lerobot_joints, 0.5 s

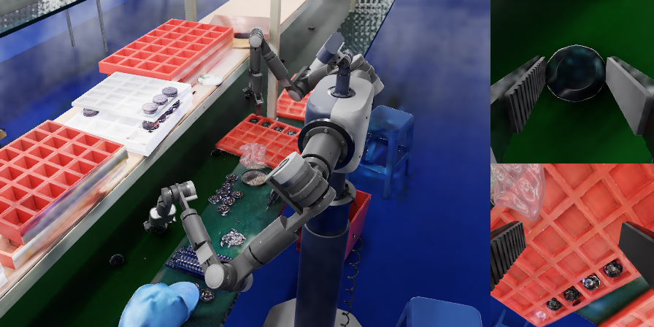R joints -42 61 86 -102 42 146 -23, 458 -422 205, -1 0 -100, 65 -76 0, 74. L joints 50 70 -46 -90 -42 74 2, 584 259 17, 39 -37 -84, -69 -72 -1, 50. Camera -258 1455 1289, 31 -76 -56, -93 -38 0
{"right_j1.pos": -42.5, "right_j2.pos": 60.9, "right_j3.pos": 86.0, "right_j4.pos": -102.4, "right_j5.pos": 41.9, "right_j6.pos": 145.9, "right_j7.pos": -23.3, "right_grip.pos": 99, "left_j1.pos": 49.6, "left_j2.pos": 69.6, "left_j3.pos": -46.4, "left_j4.pos": -90.1, "left_j5.pos": -42.5, "left_j6.pos": 74.1, "left_j7.pos": 1.8, "left_grip.pos": 67}

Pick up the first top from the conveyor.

{"right_j1.pos": -42.8, "right_j2.pos": 61.0, "right_j3.pos": 86.1, "right_j4.pos": -102.9, "right_j5.pos": 42.0, "right_j6.pos": 146.1, "right_j7.pos": -23.1, "right_grip.pos": 99, "left_j1.pos": 47.9, "left_j2.pos": 69.5, "left_j3.pos": -47.9, "left_j4.pos": -91.7, "left_j5.pos": -45.3, "left_j6.pos": 77.0, "left_j7.pos": 0.5, "left_grip.pos": 48}
